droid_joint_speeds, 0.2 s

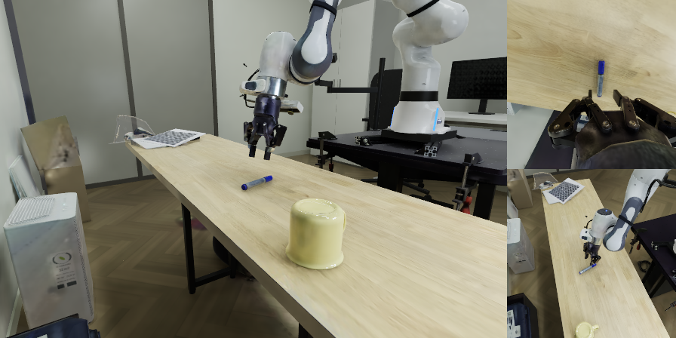R joints -25 35 10 -127 20 175 -51, 563 -154 87, 24 6 -97, -24 97 0, 53. Camera 1060 501 266, -57 -78 -26, -81 59 0

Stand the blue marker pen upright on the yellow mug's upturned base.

[-0.02, 0.27, 0.02, 0.18, -0.06, 0.07, -0.06, 0.49]
